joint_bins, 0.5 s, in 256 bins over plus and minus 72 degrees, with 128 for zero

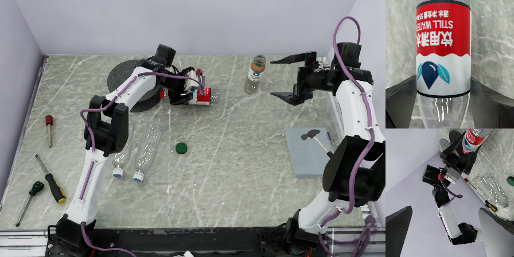R joints -14 97 86 -43 -46 70, 416 -258 252, 58 60 -55, -65 -8 -76, 87. L joints -24 147 129 -41 37 66, 519 -3 40, 13 -72 -68, -96 6 -26, 64. Camera -176 13 948, 52 -3 -86, -2 -100 2

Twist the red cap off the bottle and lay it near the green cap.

128 128 128 128 128 128 255 122 124 129 128 122 111 118
